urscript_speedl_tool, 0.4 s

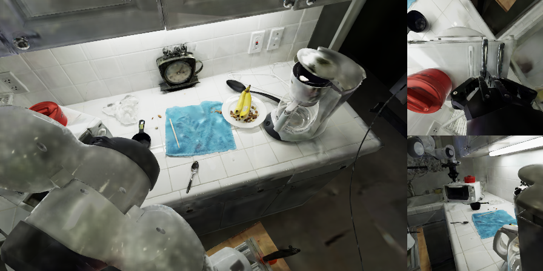R -584 590 299, 4 100 0, -43 2 -90, 11. Camera 817, -1 83 56, 100 2 0

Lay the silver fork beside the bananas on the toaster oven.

speedl(in_tool([0.000, 0.001, -0.002, 0.01, 0.01, 0.01]), a=5)
rq_move(255)
